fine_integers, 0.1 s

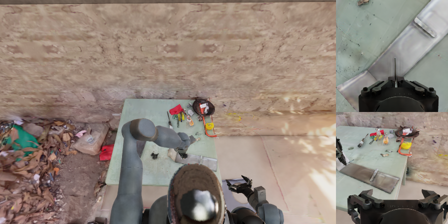R 292 -326 176, 77 23 -59, 25 -97 -4, 103. L 473 -29 62, 10 -6 -99, -85 -53 -5, 6. Camera -84 56 1256, 64 1 -77, 1 -100 -1
29183,-32601,17618,-26558,-3116,-13377,10320,47293,-2914,6176,27362,-15297,1812,563

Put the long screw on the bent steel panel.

29183,-32601,17618,-26558,-3116,-13377,10320,46937,-6207,4251,27502,-14896,1898,0
